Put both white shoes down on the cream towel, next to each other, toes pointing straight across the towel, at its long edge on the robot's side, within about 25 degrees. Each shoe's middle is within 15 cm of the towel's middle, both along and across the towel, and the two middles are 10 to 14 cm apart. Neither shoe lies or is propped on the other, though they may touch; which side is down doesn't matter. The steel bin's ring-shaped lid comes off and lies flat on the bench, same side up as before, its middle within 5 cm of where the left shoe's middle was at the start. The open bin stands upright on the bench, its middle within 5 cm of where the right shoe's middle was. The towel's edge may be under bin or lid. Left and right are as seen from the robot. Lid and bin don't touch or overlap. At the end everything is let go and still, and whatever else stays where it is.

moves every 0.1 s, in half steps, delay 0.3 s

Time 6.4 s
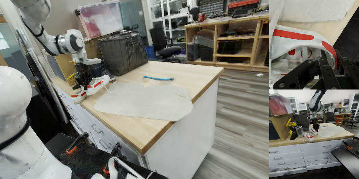C528 R403585445491597479468477408019e413456358

R575484507496612505490
R572482512499614504490
R569478515499614504490
R569474515501614506490
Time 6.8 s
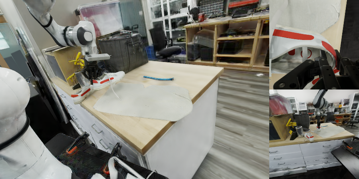C528 R418581445480597485425476438019e417452354

R572472515501614506490
R573474516501614506490
R573474516502612507490
R571476516502612507490
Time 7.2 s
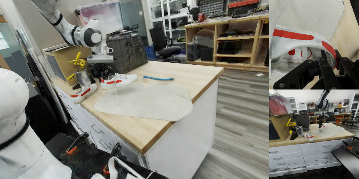C528 R431582447476597499403476489019e420452352

R571476516502612507490
R572478517502614507490
R572478517502614507490
R571478519502614507490
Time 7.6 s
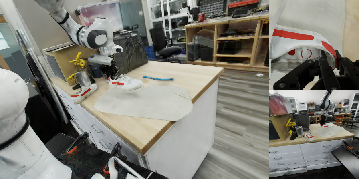C528 R445582449480597514413476544019e422451350

R570480521502612507490
R570490523502612507490
R573500526501610506490
R575532527499606504490
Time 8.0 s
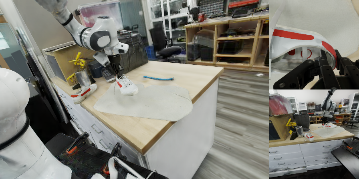C528 R458581451492597524452475584019e421451350

R577560531500602503490
R565574534499580502490
R553580536497562500490
R532566534499538502490
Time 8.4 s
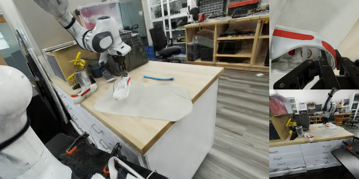C528 R469582451504596527505473596019e419453353

R517550531502522501490
R505526529500510503490
R498508526502504504490
R494494528
